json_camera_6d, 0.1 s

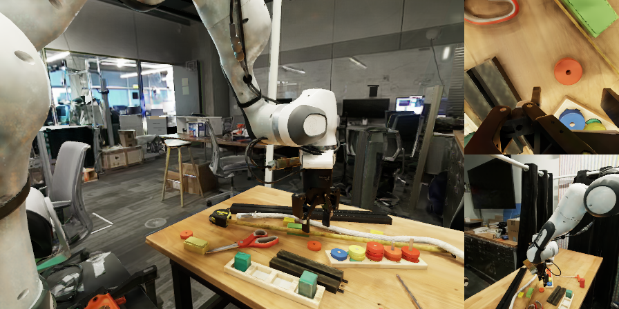R 216 188 658, 2 99 16, 90 -9 43, 61. Camera 387, -2 -98 -20
{"arm": {"position": [0.216, 0.188, 0.658], "rotation": [-0.444, -0.136, 0.886, 0.896, -0.094, 0.435], "gripper": 0.061}}

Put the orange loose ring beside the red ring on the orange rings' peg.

{"arm": {"position": [0.216, 0.189, 0.663], "rotation": [-0.438, -0.168, 0.883, 0.899, -0.108, 0.426], "gripper": 0.062}}
